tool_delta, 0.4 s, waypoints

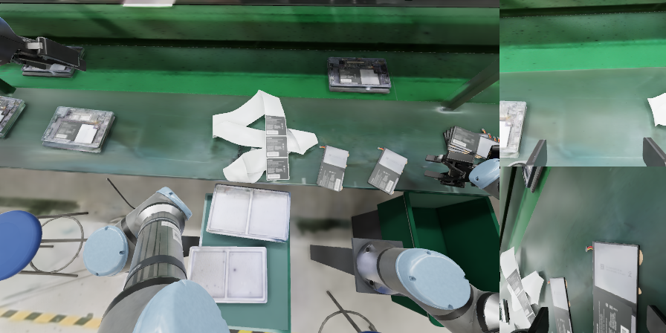R 566 667 236, -68 57 45, 47 82 -32, 88. L -403 322 348, 3 88 48, 100 1 -9, 87. Camera 753, -3 94 34, 100 4 0

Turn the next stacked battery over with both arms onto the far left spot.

R501492495500500500499 L500500500500500500501
